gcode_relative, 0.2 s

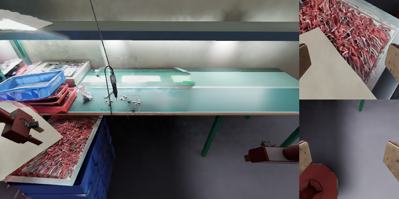R 419 -424 187, 41 -1 -91, -3 -100 0, 74. L 563 538 136, 15 -32 -93, -90 -44 0, 74. Base. Camera 124 1 708, 79 0 -61, 0 -100 0

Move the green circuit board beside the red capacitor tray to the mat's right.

T2 G91 G1 X0.0 Y0.0 Z0.0 A0.0 B0.0 C0.0 S73.3
M100 (base) 8.8 -3.3 0.0
